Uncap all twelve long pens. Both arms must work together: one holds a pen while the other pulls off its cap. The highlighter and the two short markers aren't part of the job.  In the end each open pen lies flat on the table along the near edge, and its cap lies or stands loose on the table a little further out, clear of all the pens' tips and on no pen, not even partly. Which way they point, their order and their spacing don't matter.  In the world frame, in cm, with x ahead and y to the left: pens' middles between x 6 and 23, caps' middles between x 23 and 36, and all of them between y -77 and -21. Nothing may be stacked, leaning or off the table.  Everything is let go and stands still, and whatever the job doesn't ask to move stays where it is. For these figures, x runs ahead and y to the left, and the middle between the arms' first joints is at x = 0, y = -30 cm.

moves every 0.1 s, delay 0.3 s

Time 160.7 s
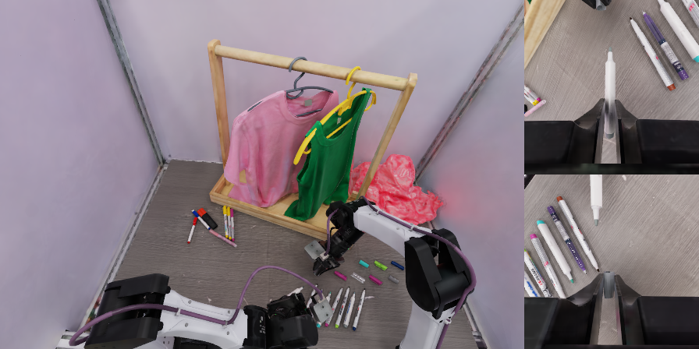C546 R543699334439569462447500585012 L519695314545559567545550426012

R506494516504530504490 L508513501489488492490
R505497517504530504490 L506517501488488493490
R504500518503531504490 L506518500488489493490
R503502519503531504490 L507517501488489492490
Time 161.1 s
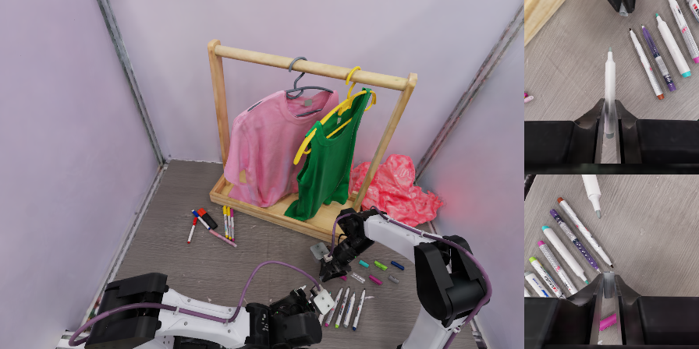C546 R547701331432568471465505594012 L522694313545558568557539428012

R503502521504531504490 L508517500489489491490
R503502522505531504490 L509517500489488490490
R503502524506532504490 L510516500490488489490
R503503525507532503490 L512515501490488488490
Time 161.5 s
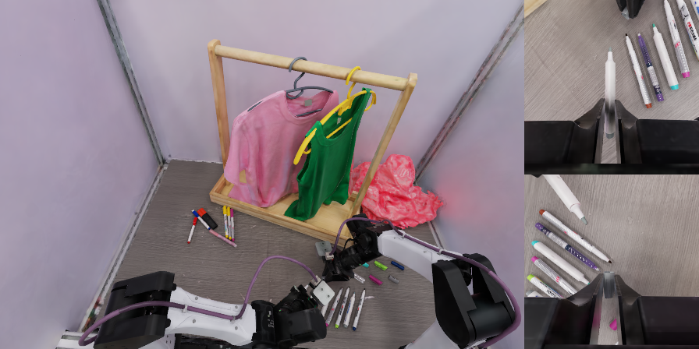C546 R549703331426567490492506600012 L525695313544561566567527431012

R504504526507533501490 L513514502491488487490
R505503528508534500490 L512515502491488487490
R505503528509534500490 L512516502492488487490
R504502527510534500490 L507520502492487487490
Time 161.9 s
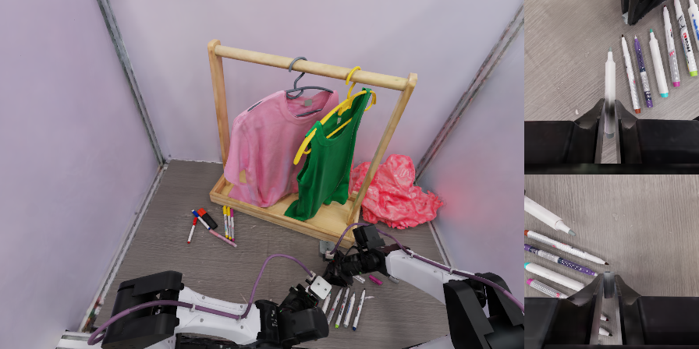C546 R549705332424564510518507598012 L527698312543562566576514437012

R505501527511535500490 L503524502493487488490
R506501525509528499490 L498526503495490494490
R507500524508520499490 L492529503496493499490
R507499523507514499490 L487531503498495504490
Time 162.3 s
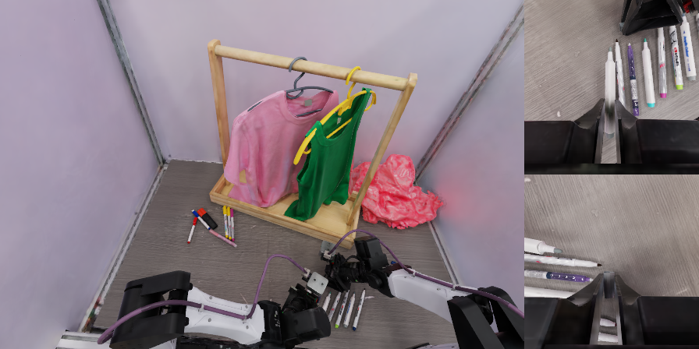C546 R549710332430565529544506590012 L531700312544560566583500444012

R507502518505509498490 L484531504499496506490
R507506512503507498490 L484529504499497507490
R506506513503506497490 L483529504500498508490
R504503516504505498490 L483528504500498508490
